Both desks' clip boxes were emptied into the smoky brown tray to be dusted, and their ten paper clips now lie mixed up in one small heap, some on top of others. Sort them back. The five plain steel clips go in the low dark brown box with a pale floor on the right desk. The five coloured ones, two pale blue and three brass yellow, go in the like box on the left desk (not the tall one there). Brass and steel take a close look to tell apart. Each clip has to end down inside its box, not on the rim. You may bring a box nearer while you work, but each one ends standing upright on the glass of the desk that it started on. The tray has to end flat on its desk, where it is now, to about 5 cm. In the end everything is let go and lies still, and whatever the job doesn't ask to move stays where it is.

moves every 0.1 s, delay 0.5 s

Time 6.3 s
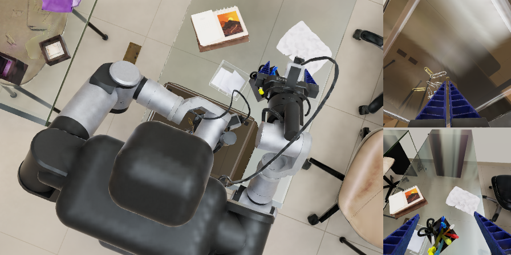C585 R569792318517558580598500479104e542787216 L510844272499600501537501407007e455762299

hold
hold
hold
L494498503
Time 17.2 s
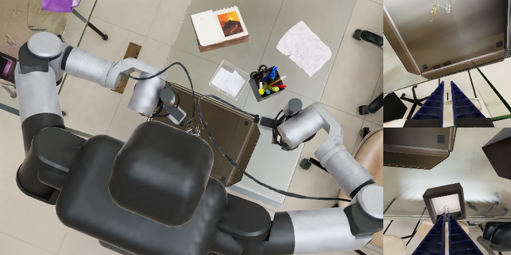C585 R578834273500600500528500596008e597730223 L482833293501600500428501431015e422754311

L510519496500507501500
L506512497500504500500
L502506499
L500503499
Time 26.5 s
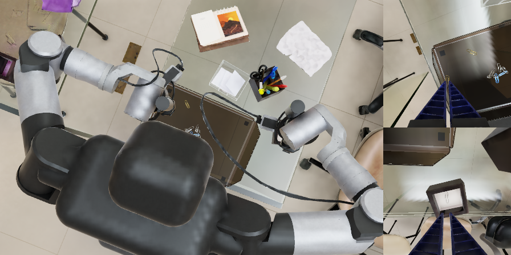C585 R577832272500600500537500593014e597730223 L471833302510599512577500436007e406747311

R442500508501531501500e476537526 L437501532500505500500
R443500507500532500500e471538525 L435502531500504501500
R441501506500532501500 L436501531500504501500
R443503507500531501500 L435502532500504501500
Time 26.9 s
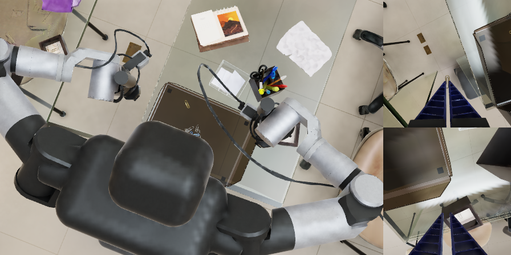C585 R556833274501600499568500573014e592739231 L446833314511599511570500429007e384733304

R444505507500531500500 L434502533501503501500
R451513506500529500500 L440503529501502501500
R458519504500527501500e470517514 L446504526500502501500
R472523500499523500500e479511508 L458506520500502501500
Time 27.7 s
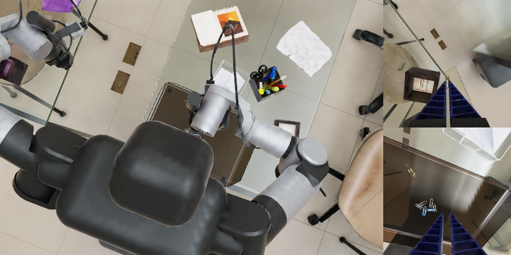C585 R510838279499600500599501485014e567764250 L396834338513599508558499418007e371716293

R498502499e500497503 L498501500
hold
hold
hold
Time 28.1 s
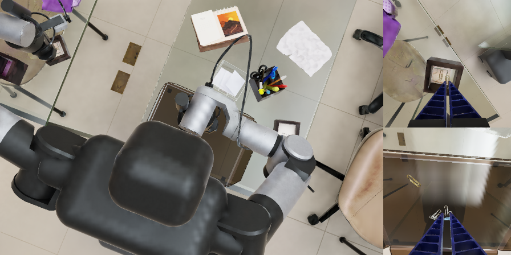C585 R506843280500600500595500469014e563766251 L388836342513599509556500417007e371719292

hold
hold
hold
R501502501 L500503500
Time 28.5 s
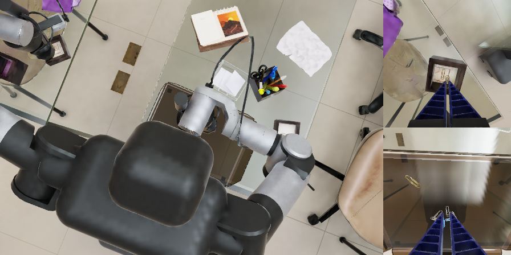C585 R506844279500600500595500468014e562766251 L388836342513599509557500418007e371720292

R502504501 L500505500
R503505500 L499506500
R502504499 L499504500
R501503499 L499505499
R500502500e502495504 L499506499
R500502500e502495505 L499507499
L498505500
R500501499 L498505499
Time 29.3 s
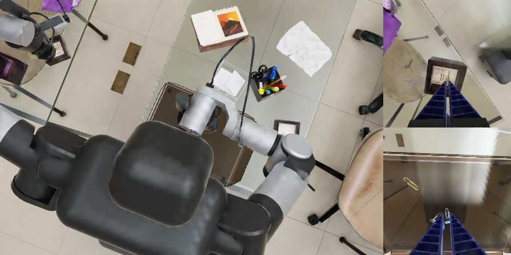C585 R507845280500600500594500467014e562766252 L388838343513599509556500417007e371721293

R500502499 L498505499
R500502500 L499507499
L499505500
R499502499 L499502500
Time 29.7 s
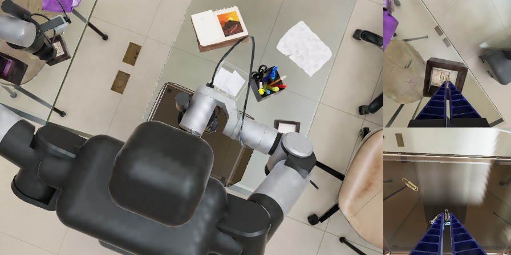C585 R507846280500600500595500467014e563765252 L388840342513599509556500417007e371722293

R499502499
R499502499
R499502499
R499503499
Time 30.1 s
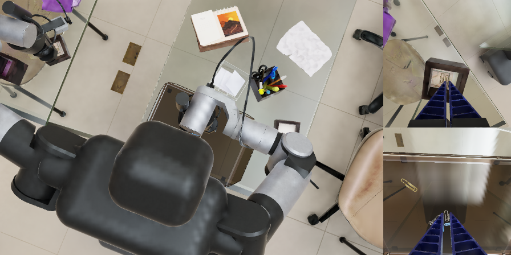C585 R507846280500600500594500467014e563765252 L388842342513599509557500418007e371724293

R499503499e500497503
R499502500e500497503
R500500500
hold
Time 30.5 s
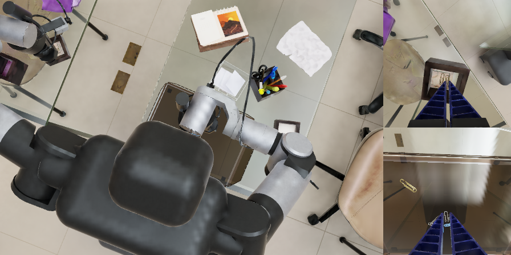C585 R507847280500600500594500467014e563765252 L388842342513599509557500418007e371724293

hold
hold
R500500500500500500493 L500500500500500500508
R500500500500500500493 L500500500500500500508
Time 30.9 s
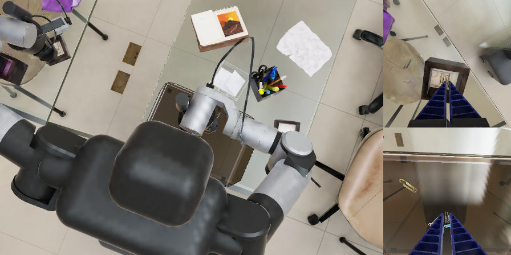C585 R506847280500600500595500467014e563765253 L388842342513599509557500418007e371724293

L500500500500500500505
hold
hold
hold
R500496500 L500496500
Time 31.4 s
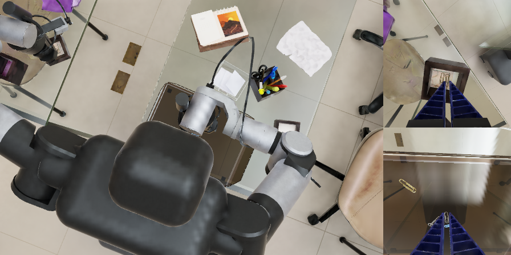C585 R507847280500600500595500467007e563765253 L388842342513599509557500418014e371724293

R500492500 L500492500
R504483500 L501485499
R507476500 L502480499
R511473501 L502479501
R513473500 L503481500
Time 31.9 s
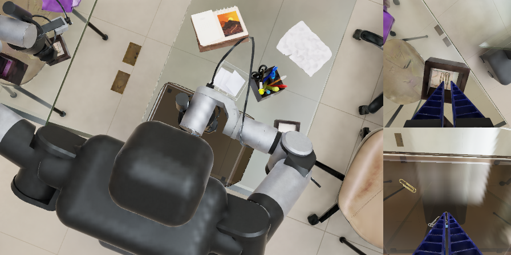C585 R507847280500600500595500467007e563764253 L387842342513599509557500417014e371723293

R509484500 L503489500
R502494501 L503496500
Re501496503 L502500499
L502500499
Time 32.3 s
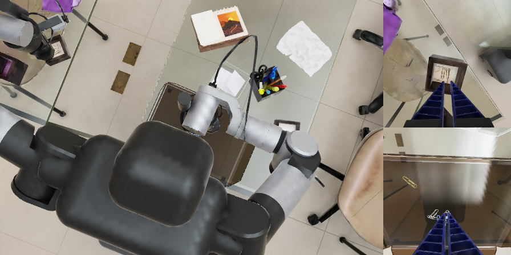C585 R509839279500600499595500467007e566762253 L387835342513599509557500417014e370719292

L502500499
L502500499
hold
hold
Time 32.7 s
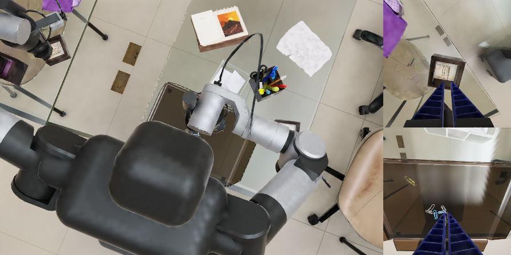C585 R511835279500600500594500467007e569759253 L387832342513599509557500418014e370716291

hold
hold
R502492500 L507500497500504500500
R505485500 L513500494499508501500
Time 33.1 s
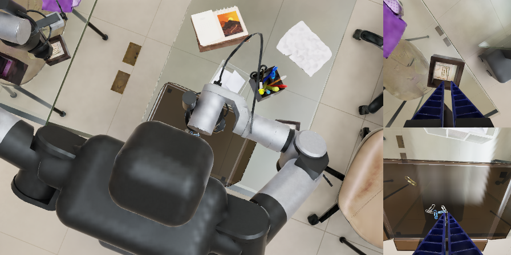C585 R511835279500600500595500467007e569758254 L388832342513599509556500417014e370716291

R513467501 L530500488499512501500
R519453499501501500500 L545501483500515501500
R538458500e535461490 L557501477499519500500
R554470498501501500500e542457474 L560500475499521501500
R566485497 L561500476499523501500
R566495496 L561500475499525501500
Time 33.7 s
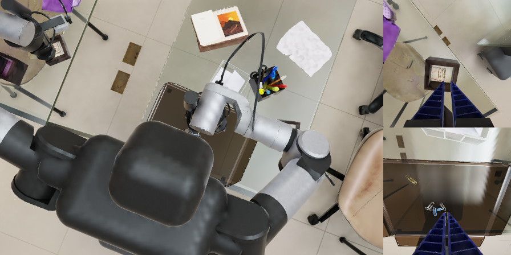C585 R514828278500600499594500467007e573754253 L393832340512599507549500413014e371717292

R568500492500502500500 L560499476500526502500
R568501493 L560499476500527502500e521532518
R567509494 L560499476500527501500e527535518
R566517494 L560499477501527501500
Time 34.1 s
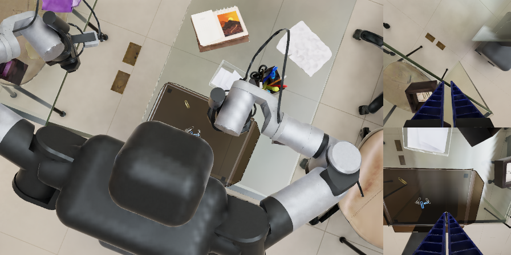C585 R538815277500600500594500467007e588739242 L419833330511599502517500401014e375722297

R550530494 L560499477501528502500
R535539496499503500500e498519490 L560499477501528502500
R521538496e496523495 L559500478502527501500
R516532497 L557501479502526501500
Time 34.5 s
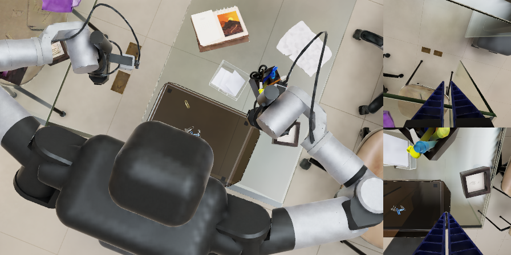C585 R562816275500600501594501466007e596732228 L440833321508600498484499401014e384732304

R509521499 L556504478502524502500
R506514498 L557506480502522502500e562523501
R503506500 L549511483502520502500e554521495
R501503499 L542516486502518501500
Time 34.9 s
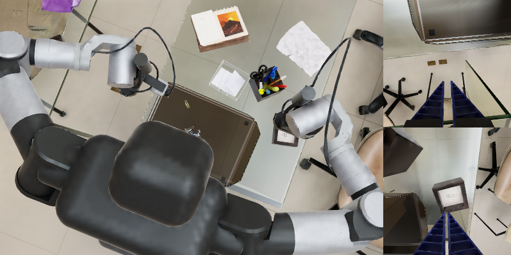C585 R578830274500600500593500464007e597733221 L465833311505600497447500415014e402744311

L528521491502515501500
L519522494502513501500
L509517499501508501500
L506511499501505501500
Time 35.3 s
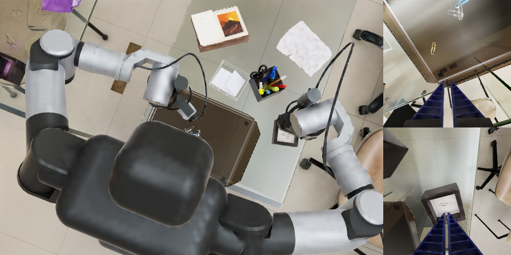C585 R580835274500600500593500464007e596737221 L489836301502600498420500440014e426752313

L502505501
L502502501
L501500503
hold
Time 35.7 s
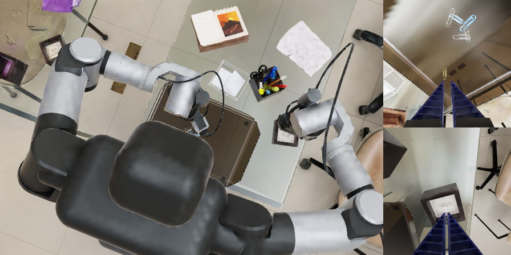C585 R580836274500600500593500464007e596737221 L497843298500600499411500454014e436756311

hold
hold
hold
hold
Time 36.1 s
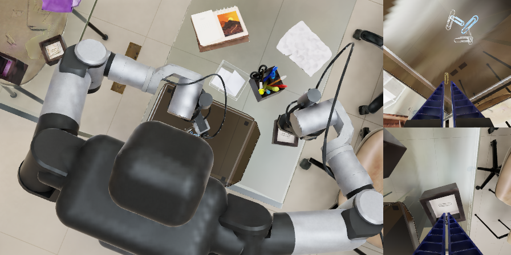C585 R580836274500600500593500464007e596738221 L497844298500600500411500455014e438757310

R500502500 L500503500
R500505500 L500505500
R500505500 L500505500
R500505500 L499504500
R500505501 L499503499
R499505500 L499503499
R500505500 L499503499
R500505500 L499503500
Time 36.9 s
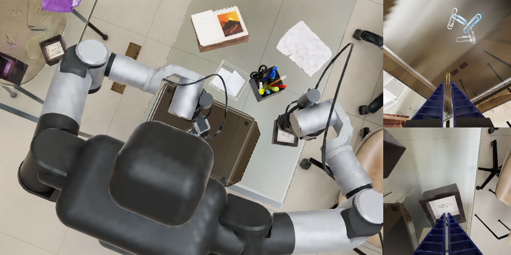C585 R580837274500600500593500464007e595739221 L497845299500600500411500455014e438757310

R500505500 L499503499
R500505500 L499502499
R500506499 L499502499
R500505499 L499502499
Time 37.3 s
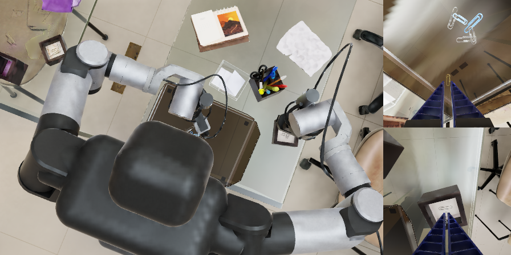C585 R580839274500600500593500464007e595740221 L497846299500600500411500455014e438757309

R500502500 L499503499e501496502
L499503500e501496502
L500502501
R500500500 L500500500
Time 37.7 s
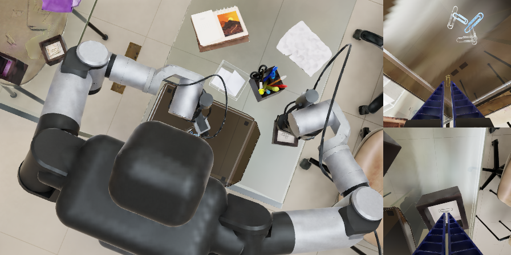C585 R580841274500600500593500464007e595741222 L497847299500600500411500455014e438757309

hold
hold
hold
R500500500500500500508 L500500500500500500493
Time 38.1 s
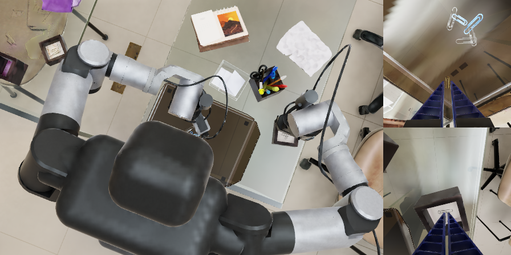C585 R580842274500600500593500464007e595741222 L497847298500600500411500455015e439757310

R500500500500500500508 L500500500500500500493
R500500500500500500506
hold
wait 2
R500496500 L500496500
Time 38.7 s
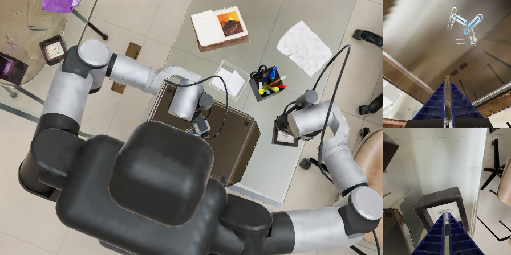C585 R580842274500600500593500464013e595741222 L497847298500600500411500455007e439757310

R500492500 L500492500
R500484501 L497483502
R500479501 L494476504
R500479502 L490472506
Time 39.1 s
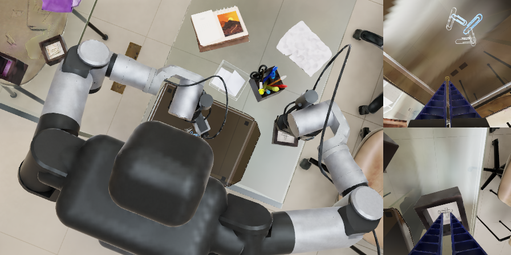C585 R580842274500600500593500464014e595741222 L497847298500600500411500455007e439756310

R499481501 L488472505
R499489501 L494483503
R500496501 L499494501
hold
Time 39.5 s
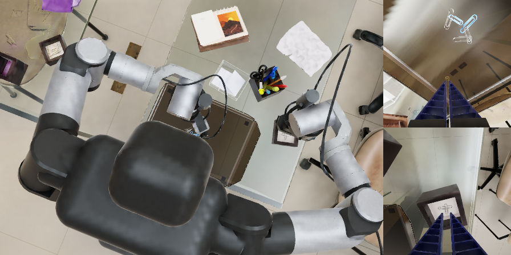C585 R580837274500600500593500464014e595739221 L496842299500600500411500455007e437754312

hold
R497492500 L494496503500496500500
R495485500 L487494505500492500500
R487470502500499500500 L468495513500488500500
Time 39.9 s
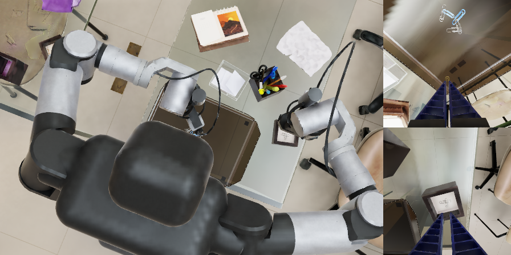C585 R580832274500600500593500464014e596735220 L493835300500600500411500455007e433750314

R479459502500498500500 L454496518499485500500
R461464505501495500500 L444497523499481500500
R448475504501494500500 L442498523499479500500
R438487503501491501500 L439500524500477500500
R438495502501489500500 L439500524500476500500e443487482
